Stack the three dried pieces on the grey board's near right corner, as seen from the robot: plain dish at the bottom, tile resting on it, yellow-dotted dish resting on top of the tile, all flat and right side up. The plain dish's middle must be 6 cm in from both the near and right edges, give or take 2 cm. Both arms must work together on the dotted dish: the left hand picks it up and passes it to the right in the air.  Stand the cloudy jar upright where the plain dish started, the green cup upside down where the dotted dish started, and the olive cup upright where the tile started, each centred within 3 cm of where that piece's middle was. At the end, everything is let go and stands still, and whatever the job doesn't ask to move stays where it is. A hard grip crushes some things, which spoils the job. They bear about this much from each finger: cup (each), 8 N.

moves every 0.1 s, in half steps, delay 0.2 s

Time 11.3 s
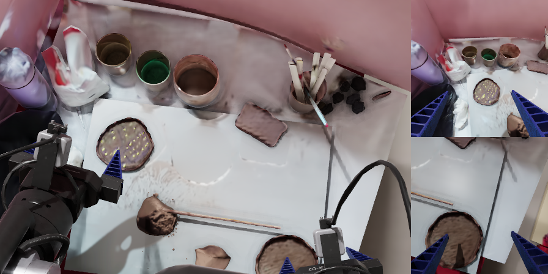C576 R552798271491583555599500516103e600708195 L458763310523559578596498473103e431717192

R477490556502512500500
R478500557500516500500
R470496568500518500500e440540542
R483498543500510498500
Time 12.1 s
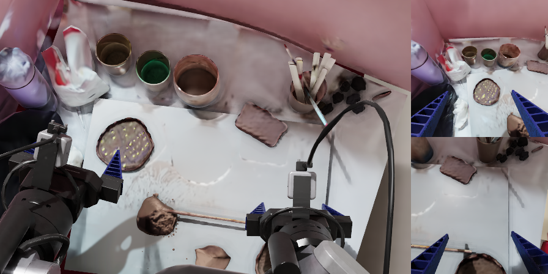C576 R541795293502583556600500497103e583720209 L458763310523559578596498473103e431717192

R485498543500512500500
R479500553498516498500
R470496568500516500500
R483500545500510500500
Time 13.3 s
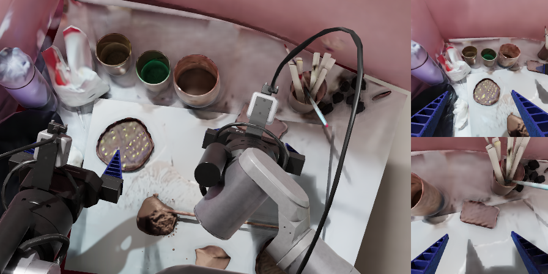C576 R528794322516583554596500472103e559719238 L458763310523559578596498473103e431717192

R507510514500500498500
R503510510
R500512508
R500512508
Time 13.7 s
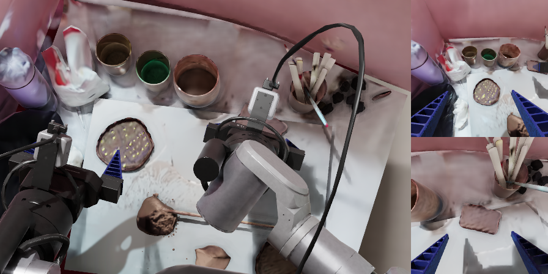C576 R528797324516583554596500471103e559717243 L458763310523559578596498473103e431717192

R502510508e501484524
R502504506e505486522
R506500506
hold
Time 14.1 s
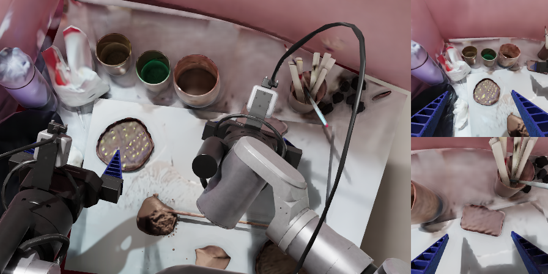C576 R527799325516583553595501470103e559716245 L458763310523559578596498473103e431717192

hold
R506516506500502498500
R509528511
R511528511
R511524511
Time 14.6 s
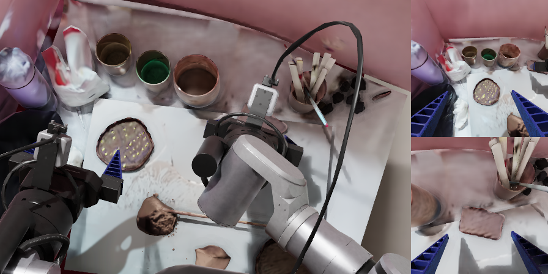C576 R528801327516583554595500470103e558715247 L458763310523559578596498473103e431717192

R509518509e493486520
R506514508500502500500e495486520
R509510509
R506514504
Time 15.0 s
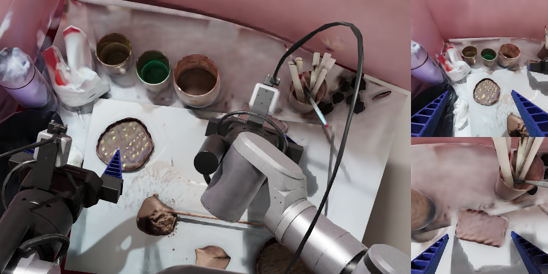C576 R529805329517583553595501469103e555713249 L458763310523559578596498473103e431717192

R504514504
R506512506
R504506504
hold
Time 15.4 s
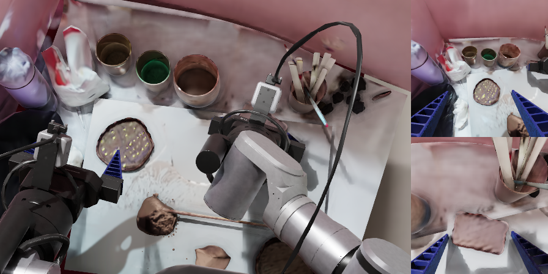C576 R530808330517583554595500469103e553712251 L458763310523559578596498473103e431717192

Re501492510
Re501492510
hold
hold
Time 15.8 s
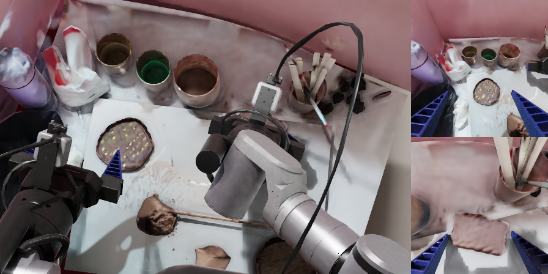C576 R530808330517583553595500469103e553711252 L458763310523559578596498473103e431717192

hold
hold
hold
hold
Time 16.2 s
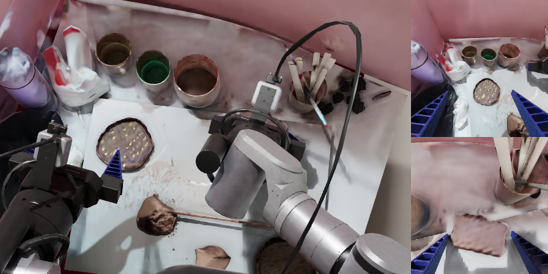C576 R530808330517583554595500469103e553711252 L458763310523559578596498473103e431717192

hold
R500500500500502500460
R500500500500502500460
R498500500500500500460
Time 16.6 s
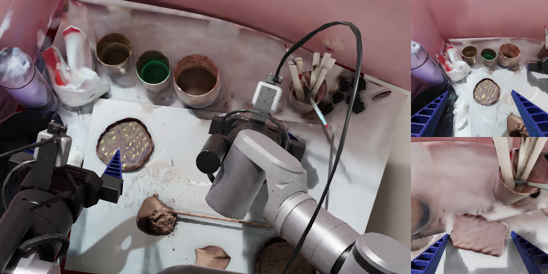C576 R531808330517583553595500469099e553711252 L458763310523559578596498473103e431717192

R498500500500500500460
R498500500500500500460
hold
hold
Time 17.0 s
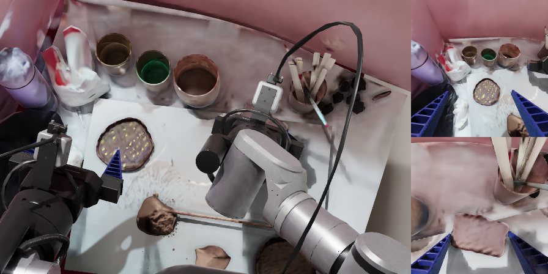C576 R531808330518583553595500469094e553711252 L458763310523559578596498473103e431717192

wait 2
R498492494 L500500500500500500460
R497482490 L500500500500500500460
R495466476 L500500500500500500460e470494506
R492454466500496500490 L500500500500500500460e460494508
R491462448500488502490 L500510502500506502470
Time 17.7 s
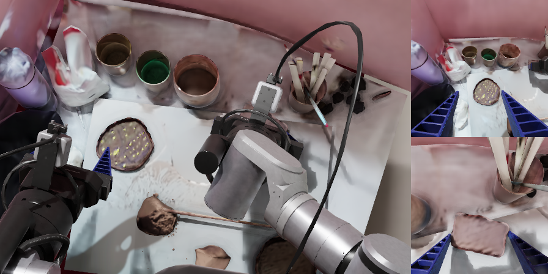C576 R531805329518583553595499468094e556711251 L458763310522559578596498474064e430717193

R498476434500482502490 L496522504500506500486
R504490440498484500490e561502474 L490522503498504502500
R500492442500484502490e555500475 L486538505496508502500e442490530
R504492436500480502490 L485556509496514502500e424486543
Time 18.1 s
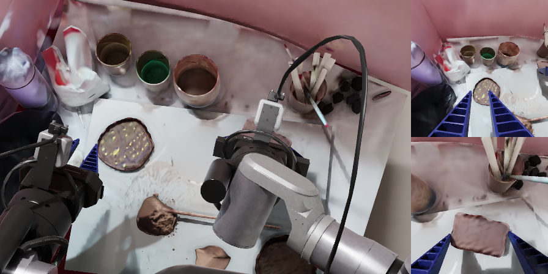C576 R531799318514583554597499476094e570713245 L458765311525559577596498470029e423716195

R509498423498478500490 L480568505496516504500
R509496425500478500490 L480568505496518504500
R507496425500480502490 L476572507494518504500
R507498425498480502490 L475574510494518504500
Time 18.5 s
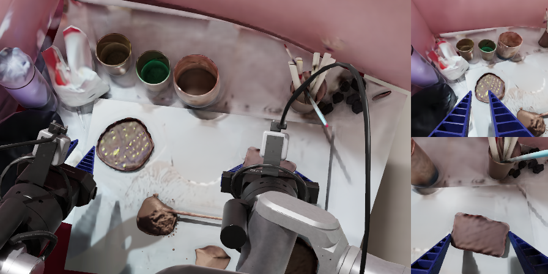C576 R533797305506583556600499490094e581713239 L456776312532560573592499461029e413714202

R503498454498488500490 L482546503494510504500
R503498454500486500490e526498464 L486540505496506504500
R506494439500480500490e537494452 L493548510496508502500
R513498421498480500490 L485558513496510504500
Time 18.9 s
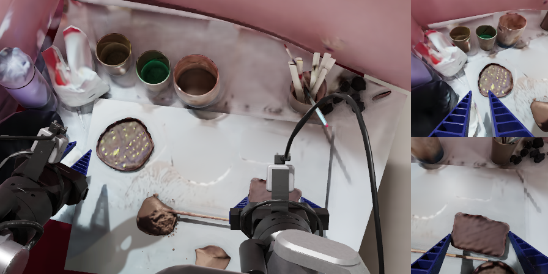C576 R534797294499583556600499502094e590711232 L453787314538563568587500451029e404712213

R507494425500480502490 L489542511498506504500
R507498423498480502490 L493530508
R508498429498480502490 L497520508
R505498458498490500490 L492512504
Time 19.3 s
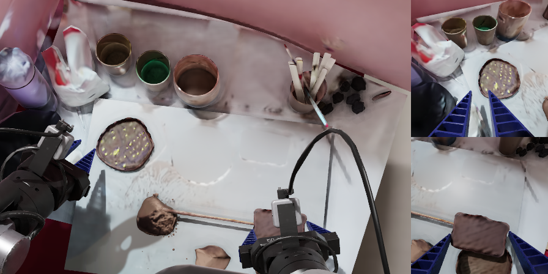C576 R537796280491582556599499517094e598709223 L453796317541564565585500447029e402712222

R504510468498492500490 L490506501
R500518470500490502490 L490502499
R508524463498492500490e506500472 L490502499
R507514478 L488502499
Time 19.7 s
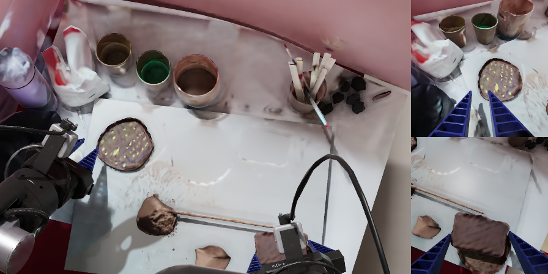C576 R537797271485582555596500526094e603706219 L454798318541564565585500447029e403713223

R506514494 L488502499
R504518502 L492500500
R502518498 L496500500
R502516498
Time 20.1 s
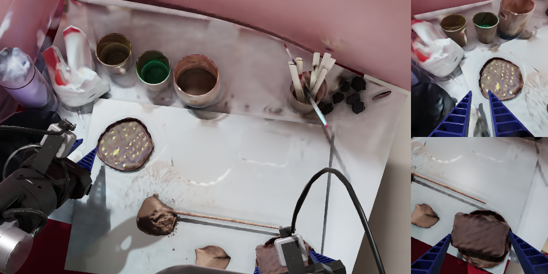C576 R538800268483583554596500529094e603706216 L453798318541564565585500447029e403712224

R502514498
R502514496
R500514496
R500512496
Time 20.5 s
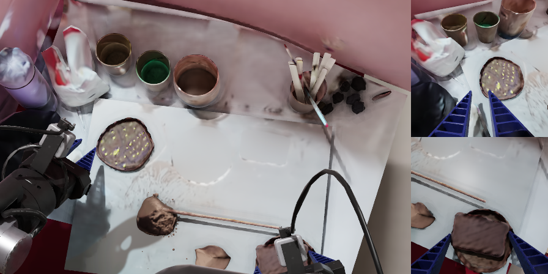C576 R538803268484583554596500529094e602707215 L453798318540564565585500447029e403712224

R502508496
R502504496
hold
hold
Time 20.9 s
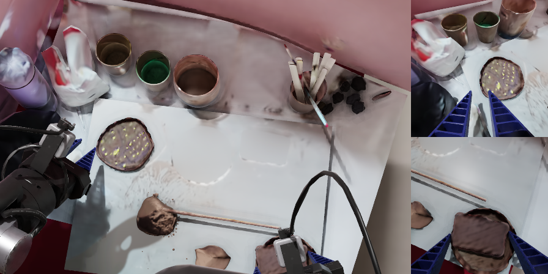C576 R538805268484583554596500529094e601708215 L453798318540564565585500447029e403712224

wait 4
R500500500500500498514 L504512508
R500500500500500498511 L509524515
R498498500500500500508 L511530517
L511532517
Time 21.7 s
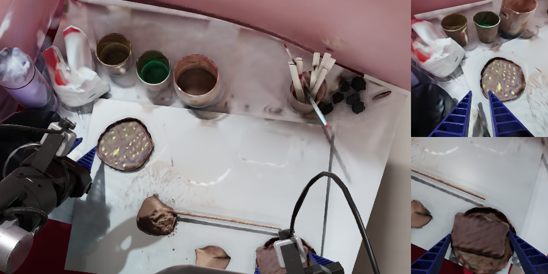C576 R538805267484583554596500529098e601708215 L453799319540564565585501447029e403713226

R500484502 L509530515
R500472502 L509526513
R498466504 L506518508
R498470504 L504510504
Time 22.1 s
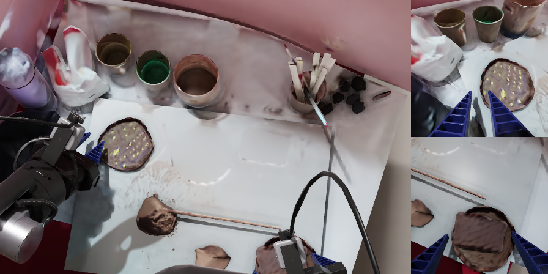C576 R538804267484583553596500529103e602707215 L455805323540564565585501447029e407715231

R498474504 L500506502
R500478504 L502504500
R498482504 L502504500
R500484504 L500504500
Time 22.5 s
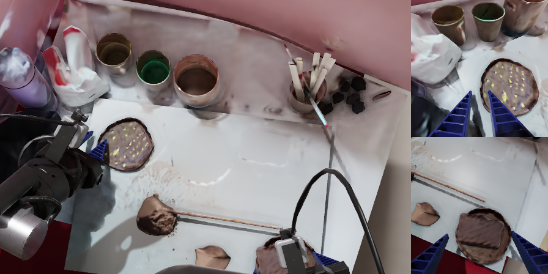C576 R538798267484583553596500529103e604705215 L456807324540564565585501447029e408715234

R500484504 L500504502
R500484504 L502504502
R500486504
R500492504
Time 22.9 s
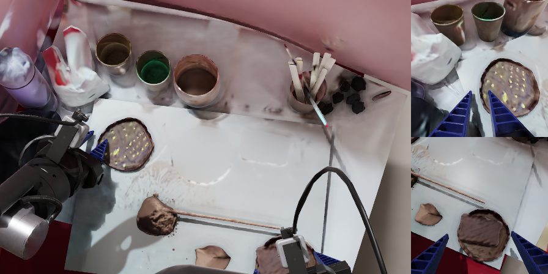C576 R538795267484583553596500529103e605704215 L456807324540564565585501447029e408715234

R500496504
R500496504
R500498504
R500498504
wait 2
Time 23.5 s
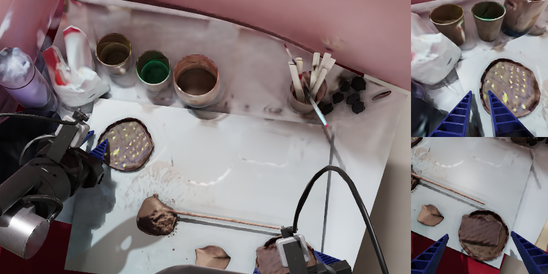C576 R538794267484583553596500529103e605704216 L456807324540564565585500447029e408716234

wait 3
L500500500500500500472
L500500500500500500472
L500500500500500500486
hold
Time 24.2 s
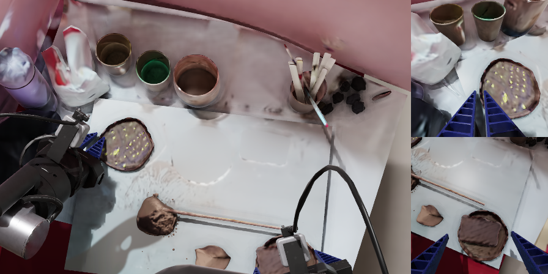C576 R538794267484583553596500529103e605704216 L456807324540564565585500447009e409716234

hold
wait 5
R495494510504496502460 L500492500
R489488519506494504460 L500482500
R480476537510490503460 L502466500
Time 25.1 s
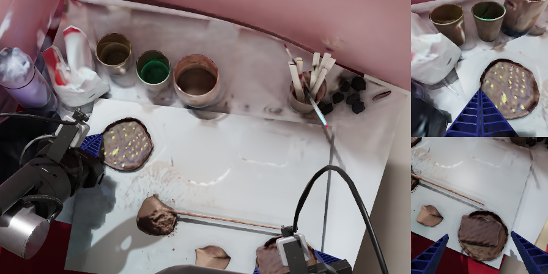C576 R538794268484583554596500529096e605704216 L456807324540564565585500447004e408715234

R473466552514486505460 L502454500
R477470546512488505472 L502460500
R479474541512488505488 L516468493
R473468550514486507500 L529472482
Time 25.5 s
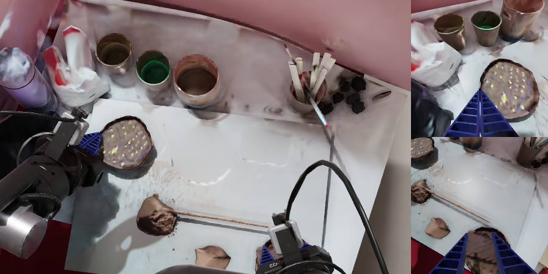C576 R533789275477578558593501536035e605703219 L457801323540565565585500447004e407715230

R477468554514486505500 L537472480
R479472551514488503500 L543478475
R477476550514488505500e497500512 L554484469
R477478548512488505500 L558488466
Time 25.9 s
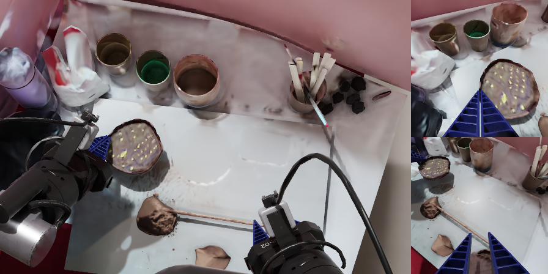C576 R527782285467570563589501546029e606701223 L463796320540565565585501447004e411717223

R486500537508494502500 L556486468
R490520529 L556486466
R491528521500498500500 L556488468
R497516512 L556490466
